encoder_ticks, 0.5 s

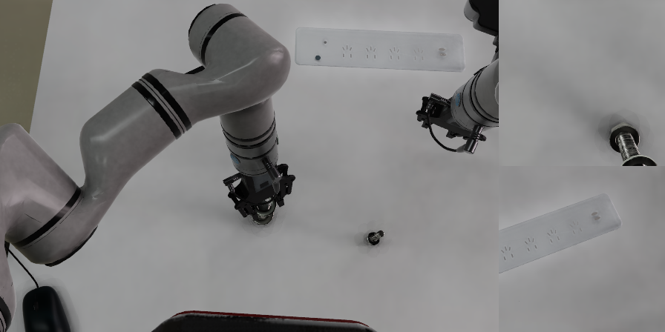R joints 51 75 -131 -92 -118 -81 258, 384 -244 152, 22 -9 -97, -38 -93 0, 28. L joints -70 -123 102 48 130 95 -257, 279 -9 89, -21 -12 -97, 50 -86 0, 35. Camera 125 8 801, 28 1 -96, 4 -100 0
2628,2906,555,996,709,1125,4984,28,1254,646,3213,2599,3523,3129,-871,35

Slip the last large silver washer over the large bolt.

2628,2906,555,996,709,1125,4984,29,1248,669,3288,2592,3453,3091,-887,30
